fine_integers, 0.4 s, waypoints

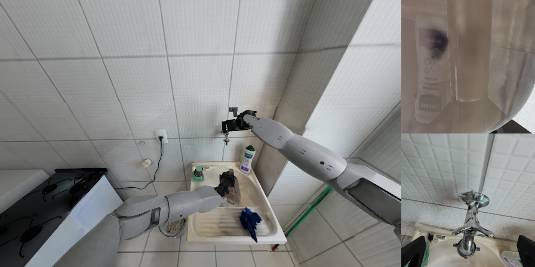R 766 -115 435, 77 14 -62, 17 -98 0, 89. L 688 -142 102, 84 -52 -16, 50 85 -14, 32. Base. Camera 149 61 779, 85 1 -53, 0 -100 -2
76650,-11467,43459,-27484,-2387,-13334,8940,68766,-14232,10217,3560,17229,-5150,3228,0,0,0

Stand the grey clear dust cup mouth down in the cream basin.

76643,-11419,43469,-27395,-2414,-13337,8940,68578,-16113,10349,4776,16391,-4472,0,0,0,2
